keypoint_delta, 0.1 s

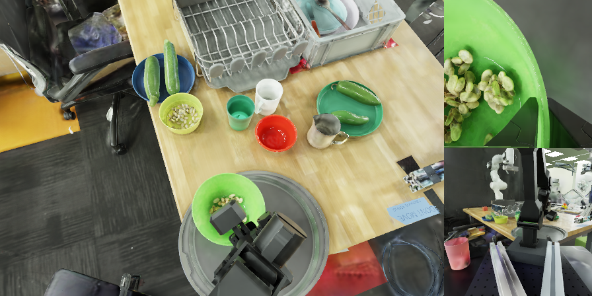R 61 651 101, 10 86 49, 62 34 -71, 2. Camera 743, 0 91 42, 100 0 0

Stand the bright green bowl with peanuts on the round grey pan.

R500503498505500498499497504
